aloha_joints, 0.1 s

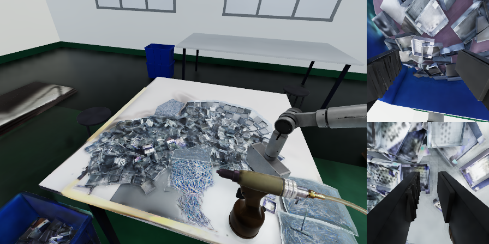R joints 31 53 -36 -67 115 57 115, 654 -296 31, 0 1 -100, -94 -34 -1, 22. L joints 25 2 14 -101 -118 38 -64, 342 575 -100, -34 -23 -91, 81 -57 -16, 72. Base. Camera 251 -2 624, 81 -1 -59, 1 -100 3
[0.430, 0.037, 0.242, -1.771, -2.055, 0.663, -1.117, 1.00, 0.543, 0.929, -0.633, -1.173, 2.013, 0.999, 2.015, 0.31, 0.000, 0.000, 0.000]

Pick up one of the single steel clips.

[0.429, 0.033, 0.242, -1.775, -2.055, 0.665, -1.118, 1.00, 0.527, 0.934, -0.633, -1.167, 2.010, 0.986, 2.015, 0.29, 0.000, 0.000, 0.001]
